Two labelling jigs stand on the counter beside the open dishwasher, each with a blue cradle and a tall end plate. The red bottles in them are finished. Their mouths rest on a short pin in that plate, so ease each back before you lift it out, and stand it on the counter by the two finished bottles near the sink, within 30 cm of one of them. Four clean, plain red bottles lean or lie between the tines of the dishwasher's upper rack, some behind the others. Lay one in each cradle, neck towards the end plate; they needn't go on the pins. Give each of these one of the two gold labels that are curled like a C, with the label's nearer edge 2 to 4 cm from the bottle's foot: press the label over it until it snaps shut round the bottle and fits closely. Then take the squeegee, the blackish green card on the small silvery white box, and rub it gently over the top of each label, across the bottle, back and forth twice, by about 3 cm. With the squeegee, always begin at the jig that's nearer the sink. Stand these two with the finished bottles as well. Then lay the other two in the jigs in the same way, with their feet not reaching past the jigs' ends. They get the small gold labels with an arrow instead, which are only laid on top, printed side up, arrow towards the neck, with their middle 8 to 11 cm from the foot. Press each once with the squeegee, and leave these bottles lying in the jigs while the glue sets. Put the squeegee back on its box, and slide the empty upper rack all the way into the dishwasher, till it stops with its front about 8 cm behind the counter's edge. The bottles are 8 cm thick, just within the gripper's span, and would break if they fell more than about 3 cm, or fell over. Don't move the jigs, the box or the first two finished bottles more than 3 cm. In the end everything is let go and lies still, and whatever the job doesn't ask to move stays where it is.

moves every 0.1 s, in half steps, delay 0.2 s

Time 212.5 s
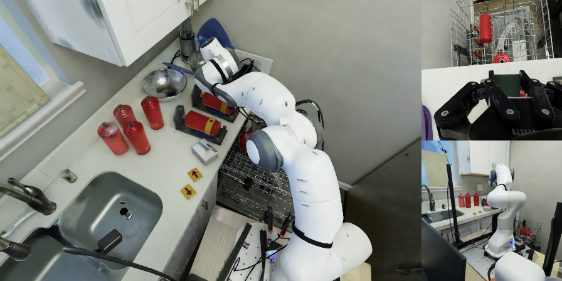C556 R540687438546589496450522416045e553616332

R496504500
R494504500
R494504500
R494504500
R496504499
R496502499
R497502497
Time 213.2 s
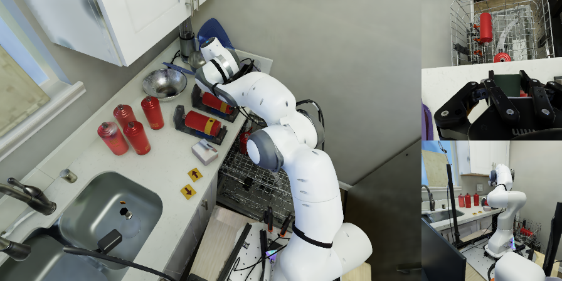C556 R540687439545589497450522416045e553616332

R499502497
R500502496
R500502496
R500502496
R501500496
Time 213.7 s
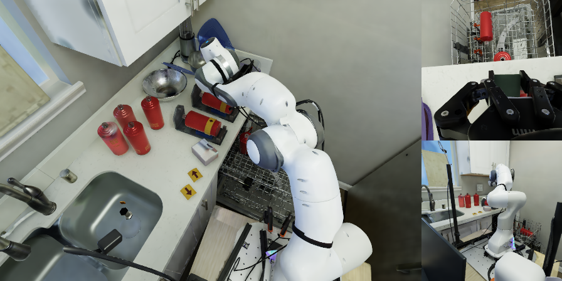C556 R539688439545589497450522416045e553616332

R501498496
R501498496
R501496496
R501480496
R501462496
R501446496
R503430497
R504416495
R504410495
